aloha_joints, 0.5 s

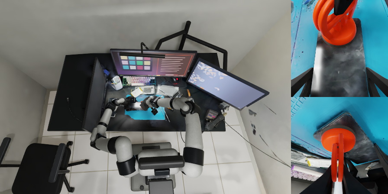R joints -88 6 -113 -78 -66 -14 -12, 440 59 75, 36 30 -89, -68 73 -3, 12. L joints -18 43 -28 -86 5 -9 -73, 445 128 16, -9 -76 -64, -99 12 0, 75. Camera 15 57 1248, 38 -1 -93, -5 -100 -1
[-0.312, 0.750, -0.488, -1.496, 0.094, -0.149, -1.277, 0.83, -1.535, 0.106, -1.977, -1.355, -1.146, -0.241, -0.218, 0.13]

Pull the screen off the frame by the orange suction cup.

[-0.308, 0.753, -0.489, -1.490, 0.089, -0.146, -1.271, 0.81, -1.571, 0.071, -1.953, -1.340, -1.106, -0.324, -0.249, 0.00]
